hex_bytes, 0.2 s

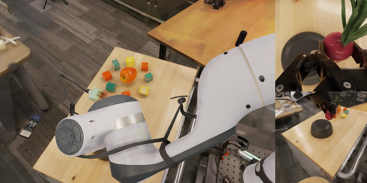R -50 672 354, 23 83 51, 91 0 -41, 50. Camera 817, 0 80 60, 100 0 0

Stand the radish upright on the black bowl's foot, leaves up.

78A6E37FE805807807E4A
